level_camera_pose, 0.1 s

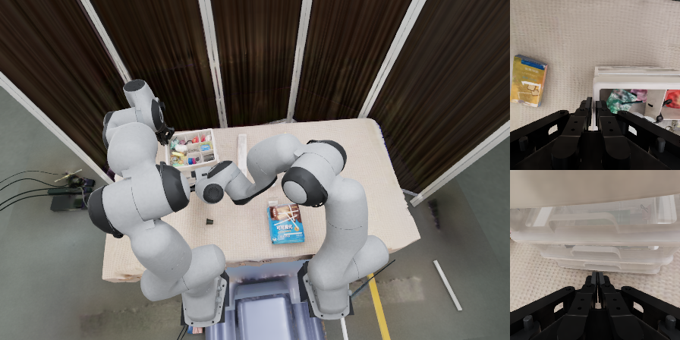R -266 1129 539, -33 81 48, 93 20 30, 1. L -410 985 679, -1 100 0, 98 1 18, 5. Camera 1226, -2 88 48, 100 2 0
R434782385467581548593520530001 L397746420499600500598501518005

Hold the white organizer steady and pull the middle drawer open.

R428784390466580549593521530000 L398748420500600500598500518000
